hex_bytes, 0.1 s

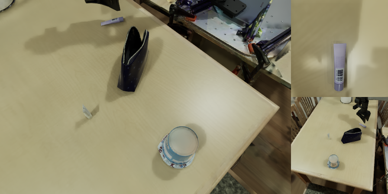R -105 458 585, 4 100 3, -19 -3 98, 42. Camera 542, -1 90 44, 100 2 0

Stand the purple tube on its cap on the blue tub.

7FE8048018087FE7FF70F
